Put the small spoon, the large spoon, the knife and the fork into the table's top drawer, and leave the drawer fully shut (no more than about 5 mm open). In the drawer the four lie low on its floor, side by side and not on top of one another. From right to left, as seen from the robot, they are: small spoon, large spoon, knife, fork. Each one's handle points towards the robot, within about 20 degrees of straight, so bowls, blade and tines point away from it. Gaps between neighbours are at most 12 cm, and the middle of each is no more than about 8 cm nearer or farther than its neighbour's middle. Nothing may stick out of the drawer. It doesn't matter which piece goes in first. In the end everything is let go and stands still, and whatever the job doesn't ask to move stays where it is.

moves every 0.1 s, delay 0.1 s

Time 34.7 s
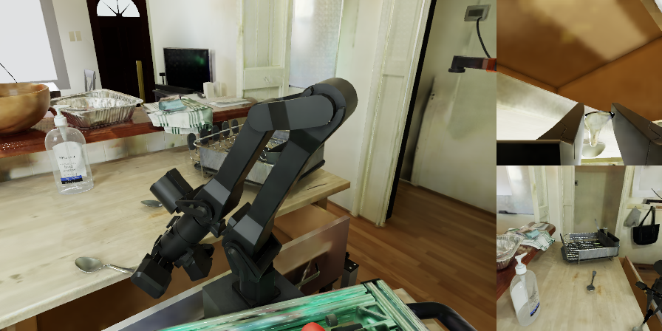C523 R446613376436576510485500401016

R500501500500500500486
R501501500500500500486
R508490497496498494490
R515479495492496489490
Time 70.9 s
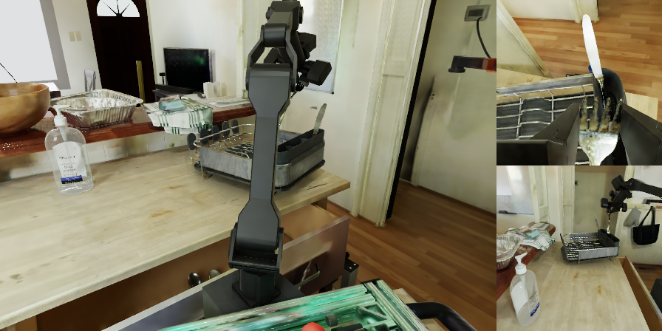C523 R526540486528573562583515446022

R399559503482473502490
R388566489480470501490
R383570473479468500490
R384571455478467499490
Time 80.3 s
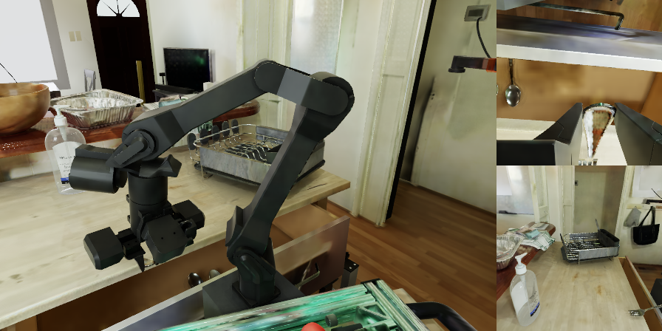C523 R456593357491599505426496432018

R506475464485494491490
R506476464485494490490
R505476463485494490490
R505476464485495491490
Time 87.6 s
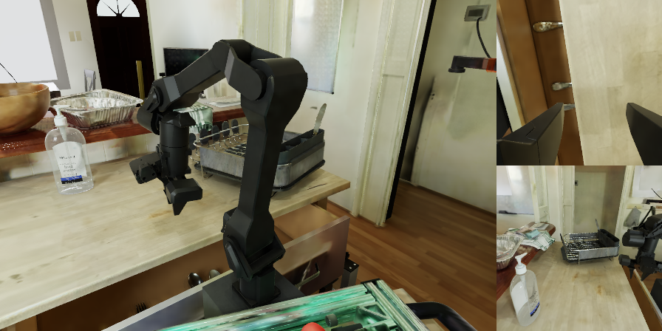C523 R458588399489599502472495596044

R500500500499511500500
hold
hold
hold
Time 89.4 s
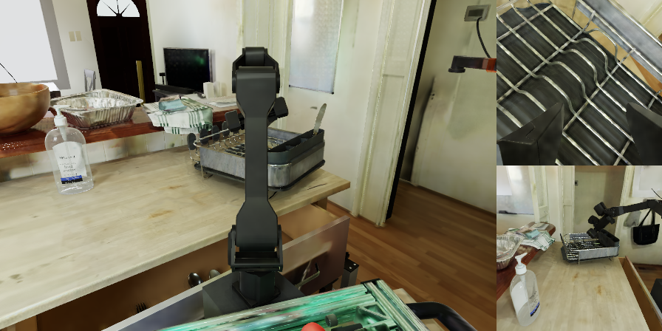C523 R529567506528564572596479482044

R607484526521532507500
R582488513517524505500
R549494505510514503500
R518497502504505501500
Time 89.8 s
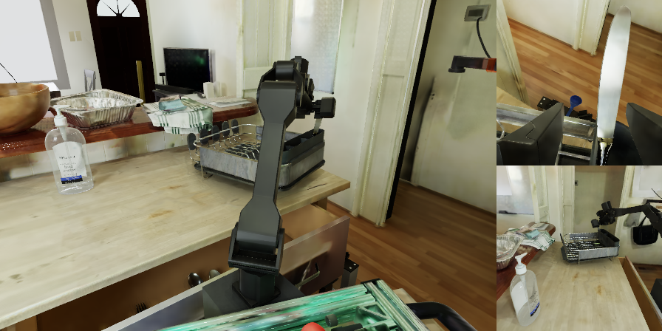C523 R557563511546552572587491451044

R502500501
hold
hold
hold
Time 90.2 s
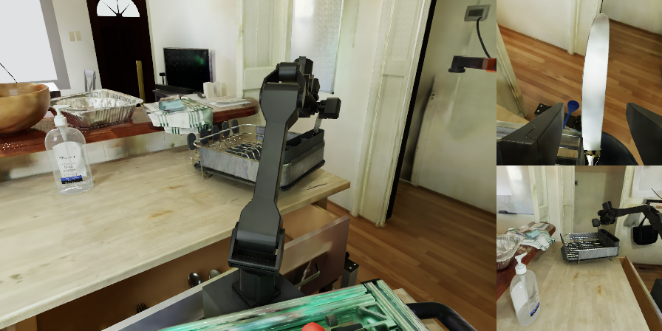C523 R558564511546552572587491451044

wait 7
R503502505501500500500
R507505509502501501500
R508506511
R507506511502501501500
R507506512503501501500
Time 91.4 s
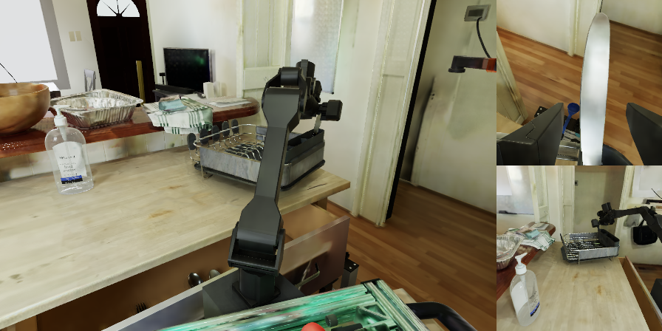C523 R561566515546550573586493450044

R508505512503501501500
R507504509502501501500
R505503506
R503501504
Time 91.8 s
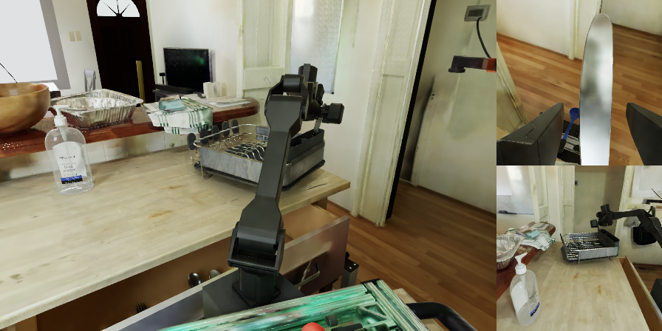C523 R563568519547549573586495449044

R501500502501500500460
R500500501501500500460
R500500500500500500471
R500499500500500500485
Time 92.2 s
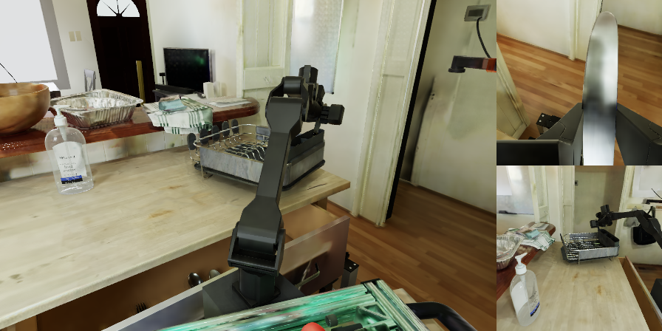C523 R563569519546549574586496449016

R500499500500500500485
R500498501500500500485
R500480500503500499490
R500461499507500497490
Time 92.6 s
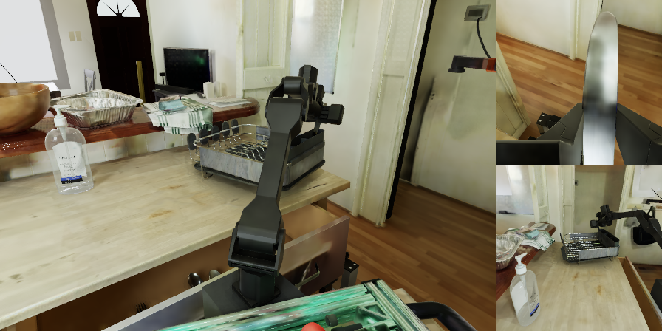C523 R563567519546549574586496449016

R500452496509500497490
R500451494509501497490
R499455493508501497490
R498454493508500497490
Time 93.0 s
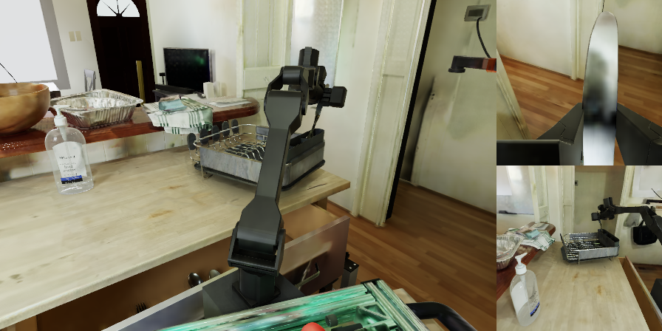C523 R563548518549537579585499448016

R498454492508500497490
R497453492508500497490
R488460483507499502490
R478468475506498506490
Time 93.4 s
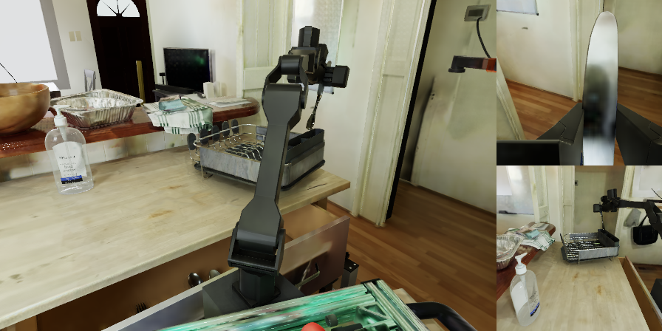C523 R561529514549527583585502448016

R474473472505498509490
R474474473505498509490
R474472472505498509490
R473472472505498509490
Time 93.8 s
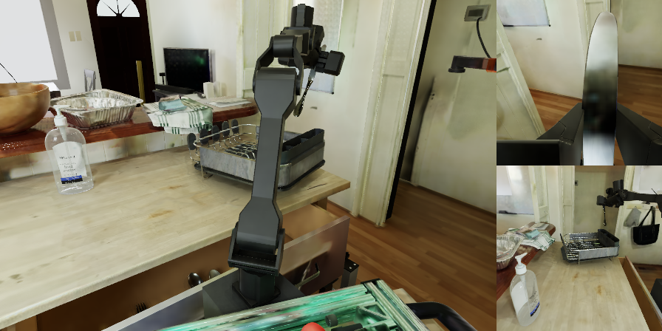C523 R549516501543526586586518451016

R484484483503498506490
R494495495
hold
hold
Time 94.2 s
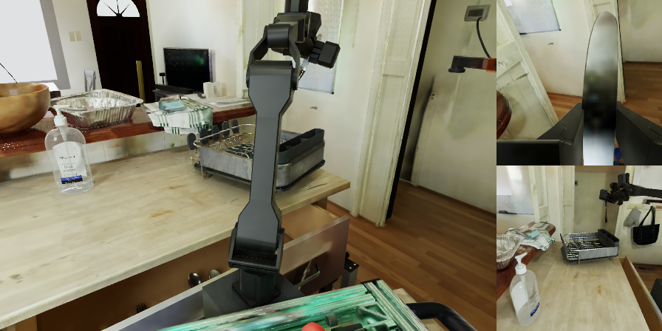C523 R546513499541526588585523453016

hold
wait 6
R493506502498499500490
R472521506494494500490
R443544510488487501490
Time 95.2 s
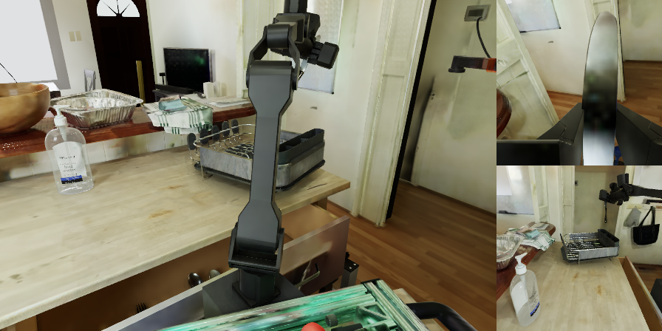C523 R539519500536531588588520456016

R414565508482480501490
R392579498478474500490
R378591481474471498490
R372598459472468496490
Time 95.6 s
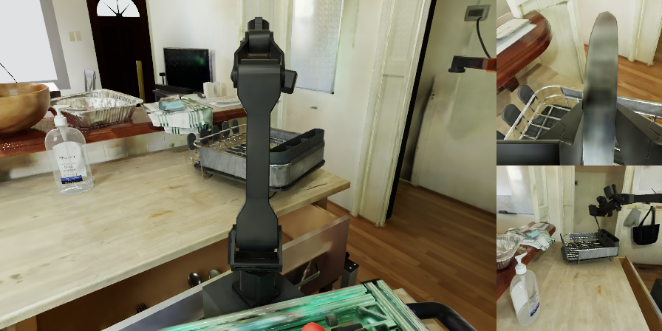C523 R501547498509555583598512481016

R423559469483480497490
R430559455483480496490
R419572430478474494490
R437557443483479495490
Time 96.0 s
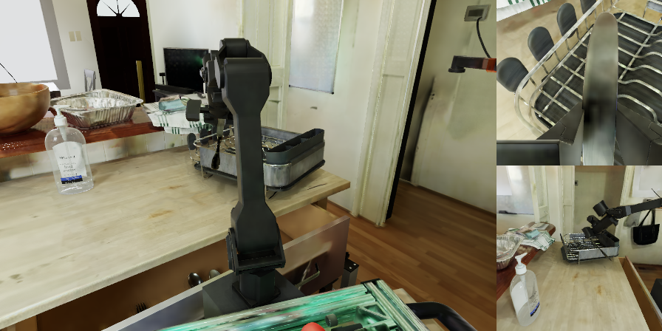C523 R465576476488577563599504513016

R450551437484480494490
R455556419483477491490
R451566398478472489490
R471552411482477491490
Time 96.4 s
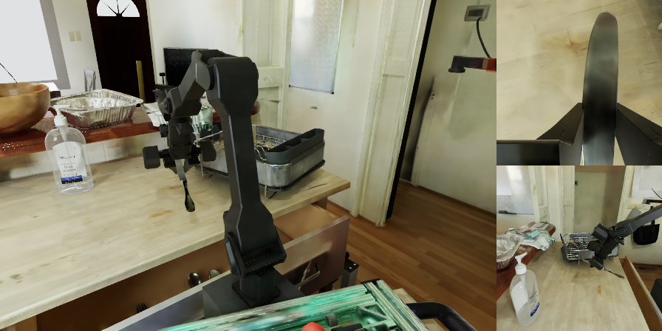C523 R444600440481592533588501547016

R487535435488484492490
R494520460493489495490
R498507484497495498490
R500501498
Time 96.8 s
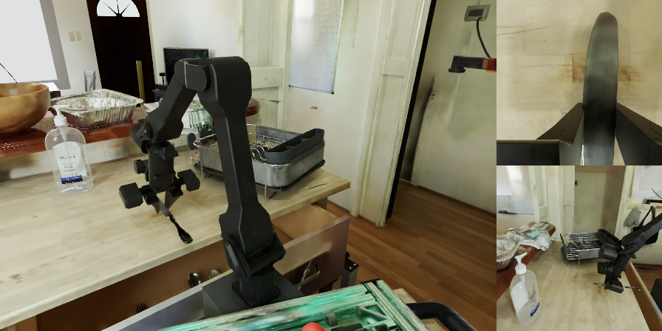C523 R442607426483596523582500558016

hold
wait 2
R501506499
R501512499
R500511499
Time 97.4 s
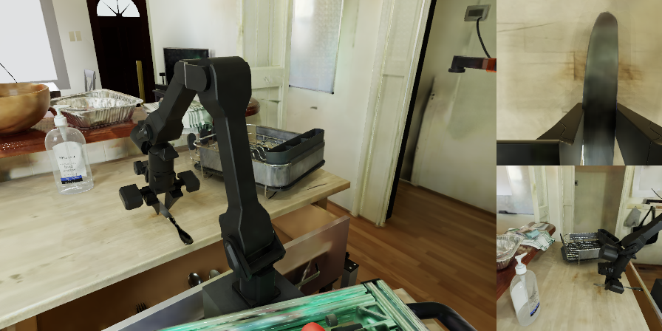C523 R442609426483596523582500558016

R500506499
R500503500
R500503500500501500517
R501502499499501500517
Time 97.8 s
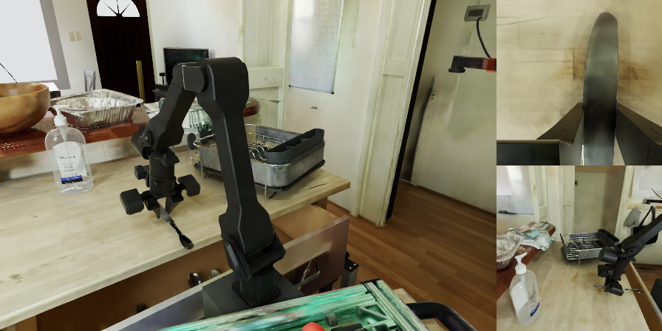C523 R442611426483596523582500558017

R500500499499500500516
hold
hold
hold
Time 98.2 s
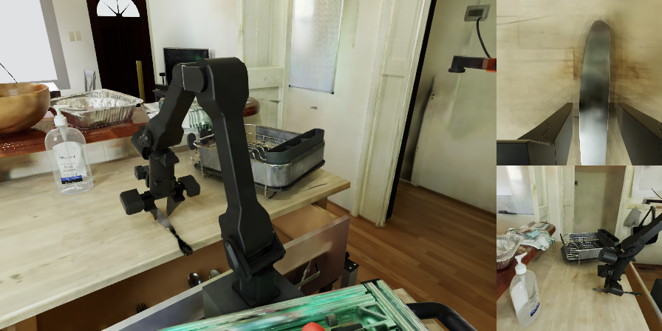C523 R442611426483596523582501557031

hold
R500489500
R501477500
R509471492505497502500
R518475483508493503500
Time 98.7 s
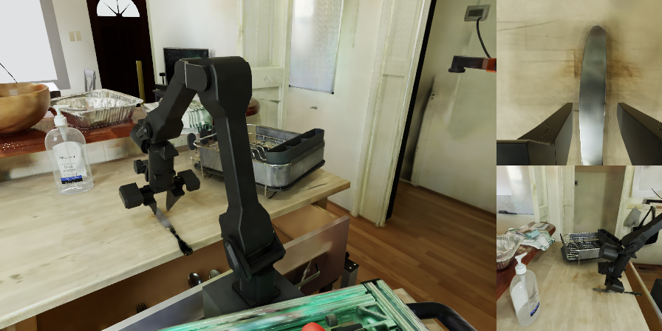C523 R444603425482595524581501558031

R522478478509491503500
R523478479509491502500
R514487488512474494500
R505495496514457485500
